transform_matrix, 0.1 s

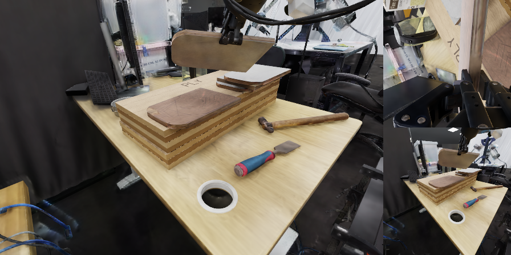R 515 144 318, 71 -38 -59, -43 43 -80, 15. Camera 164 513 357, 70 -51 -50, -61 -79 -4
matrix: -0.554 -0.428 0.714 0.515 -0.820 0.427 -0.380 0.144 -0.142 -0.797 -0.587 0.318; gripper: 0.015

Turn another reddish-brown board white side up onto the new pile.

matrix: -0.699 -0.432 0.570 0.546 -0.696 0.594 -0.404 0.132 -0.163 -0.679 -0.716 0.347; gripper: 0.000
